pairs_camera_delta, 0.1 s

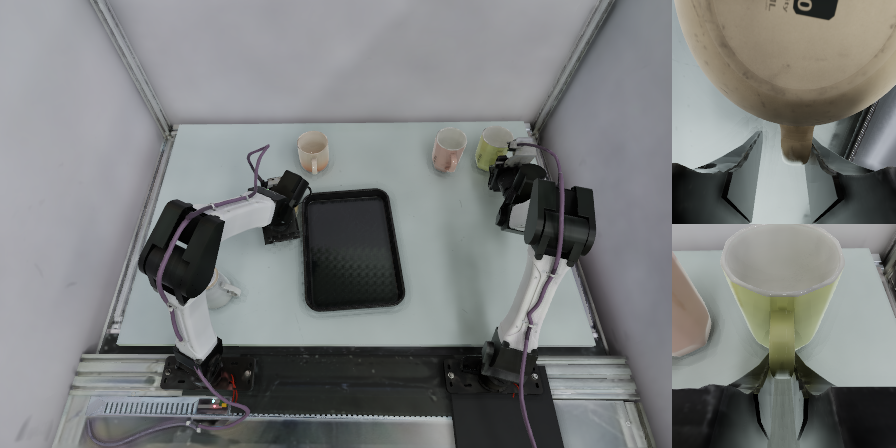R 440 -156 1125, 0 -73 68, 100 -1 0, 14. L -141 37 1061, -14 13 98, 97 -18 16, 35. Camera 947, -2 -52 -86

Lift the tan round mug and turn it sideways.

R: position x=+0 y=+3 z=+2 rotation rx=-0.6 ry=+0.2 rz=+0.0 grip=-14 | L: position x=+7 y=-12 z=-4 rotation rx=+2.6 ry=+2.4 rz=-0.3 grip=+1
